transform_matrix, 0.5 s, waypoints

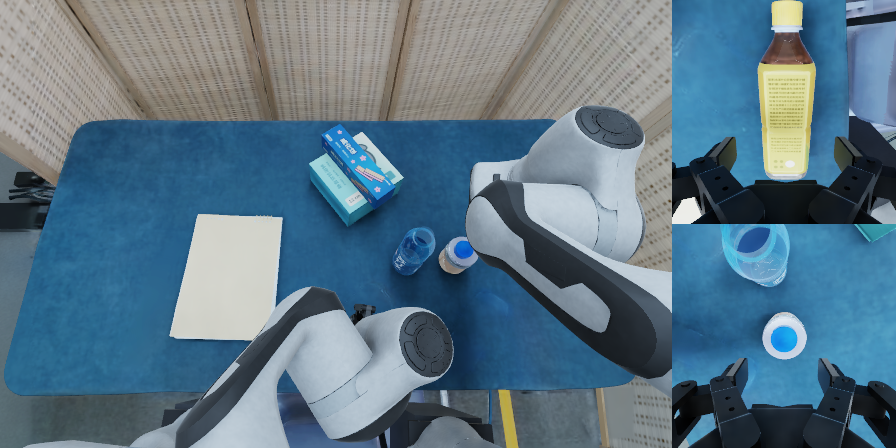R 407 -281 201, 0 0 -100, 99 -14 0, 62. L 195 -35 109, 3 20 -98, -100 10 -1, 85. Camera 154 5 838, 37 0 -93, 5 -100 2
right matrix: 0.143 0.990 -0.001 0.407 0.990 -0.143 0.000 -0.281 0.000 -0.001 -1.000 0.201; gripper: 0.062
left matrix: -0.091 -0.995 0.032 0.195 -0.974 0.096 0.204 -0.035 -0.206 -0.012 -0.978 0.109; gripper: 0.085

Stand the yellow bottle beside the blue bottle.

right matrix: 0.142 0.990 -0.001 0.407 0.990 -0.142 0.001 -0.281 0.001 -0.001 -1.000 0.201; gripper: 0.063
left matrix: -0.092 -0.996 0.018 0.193 -0.980 0.094 0.177 -0.034 -0.178 -0.001 -0.984 0.054
